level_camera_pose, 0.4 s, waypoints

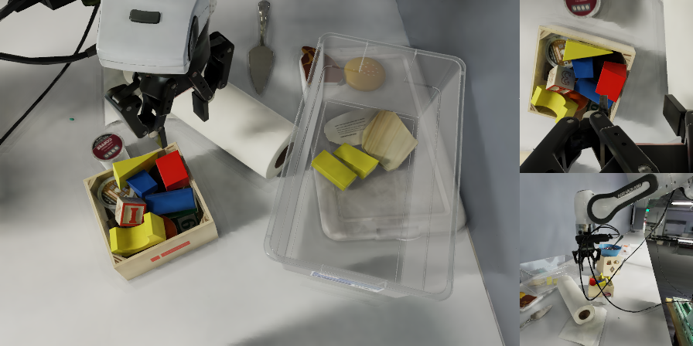R -93 424 283, -8 99 -6, 73 10 67, 56. Camera 570, 0 89 46, 100 0 0
R477606321492599494573510567056

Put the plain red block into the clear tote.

R472610316496600498591504541056
